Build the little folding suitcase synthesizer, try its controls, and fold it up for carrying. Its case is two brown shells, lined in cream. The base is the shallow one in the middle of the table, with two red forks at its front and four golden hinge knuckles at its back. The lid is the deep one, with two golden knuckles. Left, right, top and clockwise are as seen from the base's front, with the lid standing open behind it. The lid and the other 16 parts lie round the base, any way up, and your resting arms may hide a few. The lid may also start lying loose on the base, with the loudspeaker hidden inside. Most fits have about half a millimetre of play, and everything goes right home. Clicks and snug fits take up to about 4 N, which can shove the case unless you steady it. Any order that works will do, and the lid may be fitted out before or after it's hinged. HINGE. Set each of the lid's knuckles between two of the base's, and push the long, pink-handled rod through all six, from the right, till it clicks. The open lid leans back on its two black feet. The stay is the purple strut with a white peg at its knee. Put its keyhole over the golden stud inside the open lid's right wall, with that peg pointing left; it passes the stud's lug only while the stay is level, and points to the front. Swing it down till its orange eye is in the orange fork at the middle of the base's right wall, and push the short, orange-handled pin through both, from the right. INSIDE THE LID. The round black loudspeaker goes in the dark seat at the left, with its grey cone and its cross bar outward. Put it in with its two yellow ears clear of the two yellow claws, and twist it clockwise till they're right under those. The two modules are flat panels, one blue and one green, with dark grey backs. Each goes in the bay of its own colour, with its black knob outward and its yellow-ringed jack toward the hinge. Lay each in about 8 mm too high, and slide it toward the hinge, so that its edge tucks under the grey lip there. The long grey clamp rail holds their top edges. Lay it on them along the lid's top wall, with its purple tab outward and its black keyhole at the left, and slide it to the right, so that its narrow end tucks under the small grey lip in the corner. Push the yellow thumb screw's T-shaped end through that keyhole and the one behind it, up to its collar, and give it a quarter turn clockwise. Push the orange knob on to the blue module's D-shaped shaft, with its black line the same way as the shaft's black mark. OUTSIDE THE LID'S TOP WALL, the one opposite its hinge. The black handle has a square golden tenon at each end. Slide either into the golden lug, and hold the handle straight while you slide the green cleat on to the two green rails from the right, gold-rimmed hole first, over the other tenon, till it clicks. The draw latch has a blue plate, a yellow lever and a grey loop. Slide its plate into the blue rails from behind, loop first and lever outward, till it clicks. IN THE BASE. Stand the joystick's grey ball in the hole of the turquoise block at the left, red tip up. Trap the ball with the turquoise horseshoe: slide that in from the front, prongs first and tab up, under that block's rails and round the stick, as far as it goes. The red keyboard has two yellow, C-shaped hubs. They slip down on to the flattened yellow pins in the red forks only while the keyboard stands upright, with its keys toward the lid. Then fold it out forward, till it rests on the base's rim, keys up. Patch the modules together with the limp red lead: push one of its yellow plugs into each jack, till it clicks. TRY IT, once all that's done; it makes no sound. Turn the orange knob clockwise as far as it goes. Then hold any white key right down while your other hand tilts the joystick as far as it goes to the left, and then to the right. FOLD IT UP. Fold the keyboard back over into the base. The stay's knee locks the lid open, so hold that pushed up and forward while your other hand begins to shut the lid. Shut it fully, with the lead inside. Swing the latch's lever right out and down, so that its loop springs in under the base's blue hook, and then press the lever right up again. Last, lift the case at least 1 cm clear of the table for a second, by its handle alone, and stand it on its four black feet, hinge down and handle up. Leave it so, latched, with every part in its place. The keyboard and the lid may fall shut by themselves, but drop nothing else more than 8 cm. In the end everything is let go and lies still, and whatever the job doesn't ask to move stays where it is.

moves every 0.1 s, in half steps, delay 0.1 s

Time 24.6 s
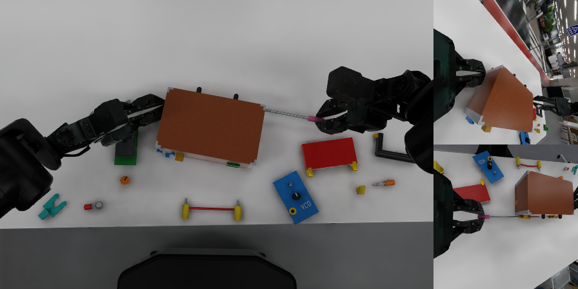C580 R561706300462592507521501598011e606612220 L474708310567558546542520412000e393625216

R494498499
R496498501
R496498501
R495500503
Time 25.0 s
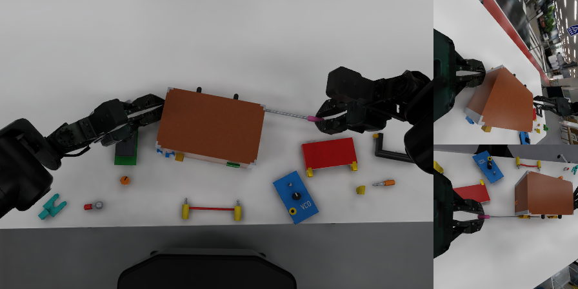C580 R561705300462592507520501598011e606612220 L474708310567558546542520412000e393625216

R493502503
R491502502
R494504501
R494502499
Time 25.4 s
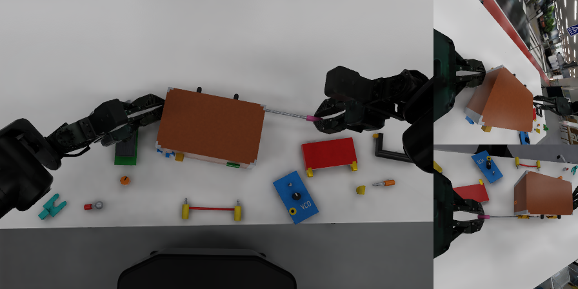C580 R560706300462592507520501598011e606612220 L474708310567558546542520412000e393625216

R494502499
R496500499
R496498497
R496498497
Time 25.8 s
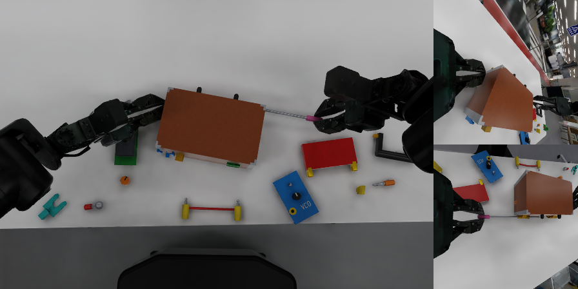C580 R560706300462592507521501598011e606612220 L474708310567558546542520412000e393625216

R496498499
R500498502
R497500504
R493500505
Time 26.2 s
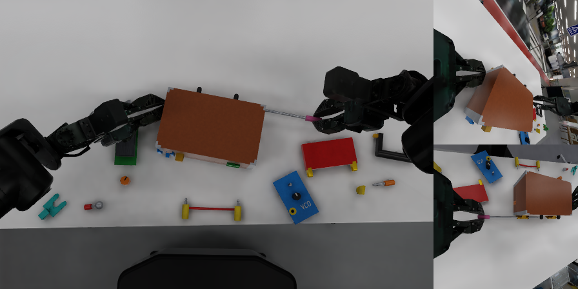C580 R559705300462592507520501598011e606612220 L474708310567558546542520412000e393625216

R491502504
R493502503
R494500501
hold
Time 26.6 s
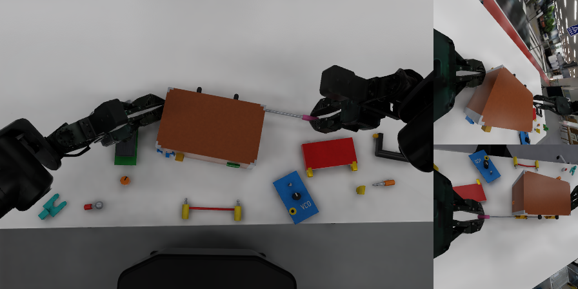C580 R558705301462592507520501598011e605612221 L474708310567558546542520412000e393625216

hold
R496500501
R494500501
R500500500
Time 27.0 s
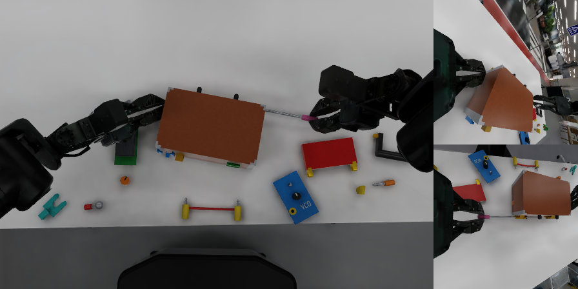C580 R557705301462592507520501598011e605612221 L474708310567558546542520412000e393625216

R500500500
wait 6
R500500500
R498498500
hold
R498498500
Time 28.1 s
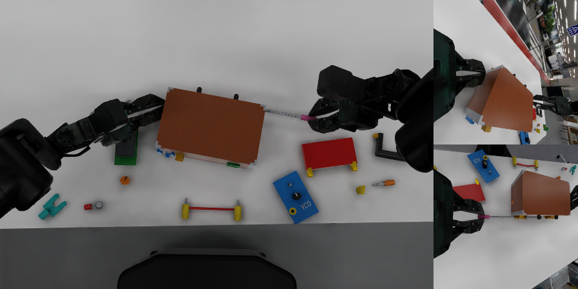C580 R557705301462592507520501598011e605612221 L474708310567558546542520412000e393625216

R492498500
R485498501
R481498504
R481498504
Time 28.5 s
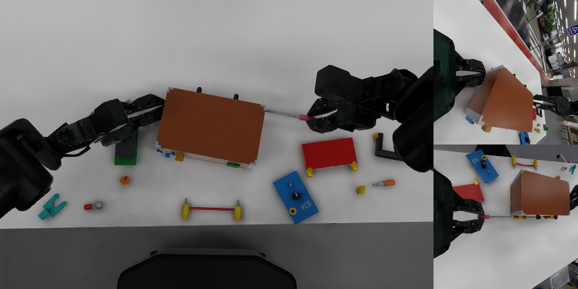C580 R555705301462592507520501598011e604612222 L474708310567558546542520412000e393625216

R485500503
R487500504
R485500503
R485500503
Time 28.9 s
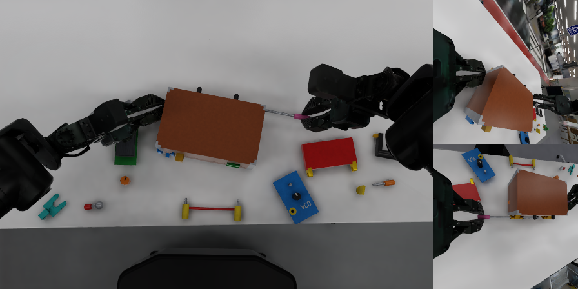C580 R552705302462592507520501598011e603613223 L474708310567558546542520412000e393625216

R485500503
R485500503
R485498503
R485500503
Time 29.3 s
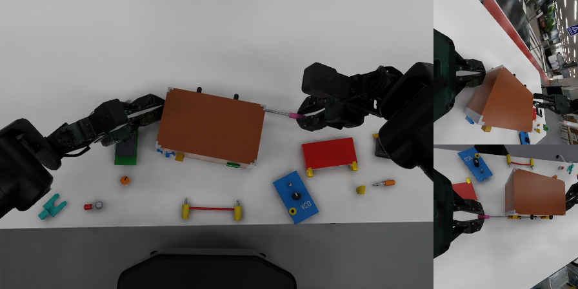C580 R550705302462592507520501598011e601613224 L474708310567558546542520412000e393625216

R483500503
R485500503
R483500503
R481500504
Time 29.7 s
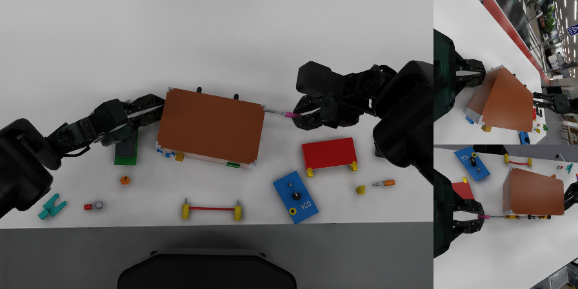C580 R547705303462592507520501598011e600613225 L474708310567558546542520412000e393625216

R483500503
R483498503
R481500502
R481500504
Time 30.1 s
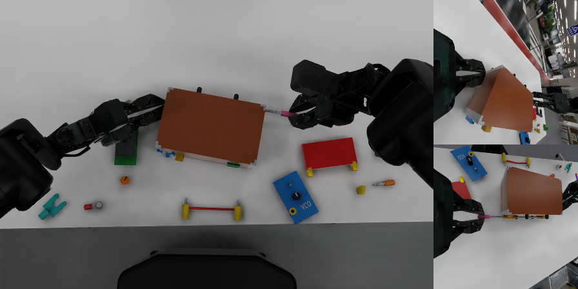C580 R545705303462592507520501598011e599614225 L474708310567558546542520412000e393625216

R483500503
R485500503
R487500502
R487500502
